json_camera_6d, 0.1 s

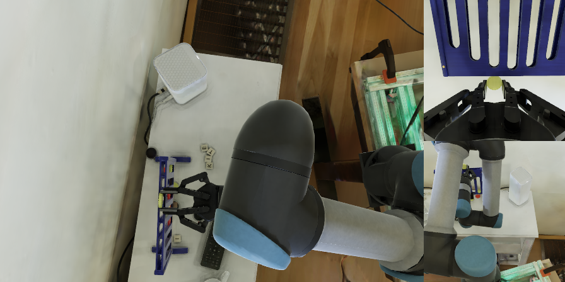R -94 131 816, -100 -3 -2, -3 100 -6, 29. Camera 1088, 0 -7 -100
{"arm": {"position": [-0.094, 0.131, 0.816], "rotation": [-0.019, 0.063, 0.998, -0.033, 0.997, -0.064], "gripper": 0.029}}

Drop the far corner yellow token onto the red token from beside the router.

{"arm": {"position": [-0.094, 0.131, 0.821], "rotation": [-0.017, 0.064, 0.998, -0.033, 0.997, -0.065], "gripper": 0.000}}
